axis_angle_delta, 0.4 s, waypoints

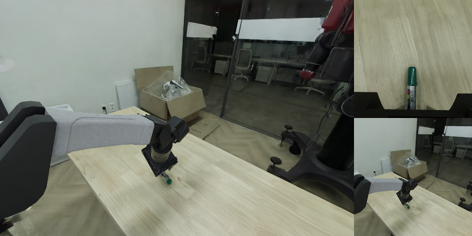R 600 16 26, 34 44 -83, 93 -27 23, 36. Camera 297 -274 462, 69 56 -45, 64 -76 4

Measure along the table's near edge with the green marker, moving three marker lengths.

position: 0.2 0.4 -1.4; rotation: -0.79 0.53 -0.32 1.1; gripper: 3.6
